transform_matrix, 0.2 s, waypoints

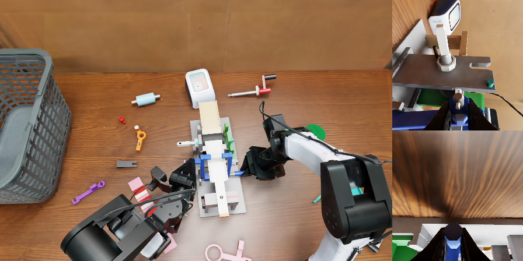R 320 -115 32, -4 50 -87, -100 -9 0, 14. L 314 53 125, 94 -33 -13, 14 1 99, 16. Camera 20 36 866, 48 0 -88, -2 -100 -1
right matrix: 0.076 -0.996 -0.040 0.320 -0.864 -0.086 0.497 -0.115 -0.498 -0.003 -0.867 0.032; gripper: 0.014
left matrix: 0.322 0.144 0.936 0.314 0.945 0.012 -0.327 0.053 -0.058 0.990 -0.132 0.125; gripper: 0.016

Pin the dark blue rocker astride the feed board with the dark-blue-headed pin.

right matrix: 0.081 -0.996 -0.032 0.320 -0.851 -0.085 0.519 -0.107 -0.520 -0.015 -0.854 0.040; gripper: 0.000
left matrix: 0.323 0.143 0.936 0.314 0.945 0.013 -0.328 0.053 -0.059 0.990 -0.131 0.125; gripper: 0.000
